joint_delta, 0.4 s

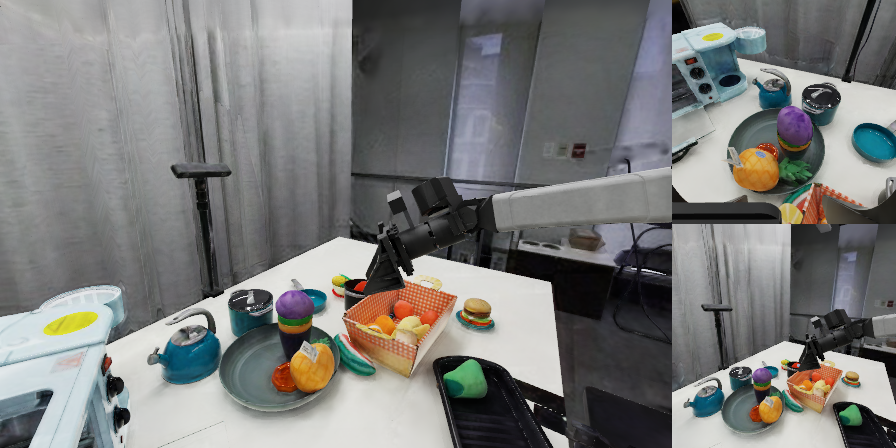R joints -18 106 88 -18 -39 -22, 501 -63 212, 80 40 -45, 44 -90 -3, 74. Camera 257 420 480, 54 -80 -27, -82 -57 2

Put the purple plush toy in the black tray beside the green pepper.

R483691681500352423500
